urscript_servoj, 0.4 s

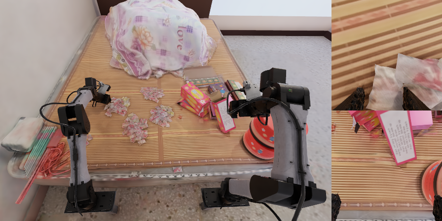R joints -13 77 99 -85 -5 -13, 273 -354 310, 47 -1 -88, 1 -100 2, 94. L joints 9 151 130 -37 15 23, 625 364 13, 54 -19 -82, -32 -95 0, 39. Camera -102 -9 801, 62 -4 -78, -3 -100 2
servoj([-0.2274, 1.3417, 1.7272, -1.4764, -0.0890, -0.2230]) # right
rq_move(0) # right
servoj([0.1536, 2.6382, 2.2656, -0.6405, 0.2657, 0.4034]) # left
rq_move(149) # left

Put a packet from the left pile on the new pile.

servoj([0.1555, 2.6534, 2.2703, -0.6414, 0.2773, 0.4091]) # left
rq_move(163) # left
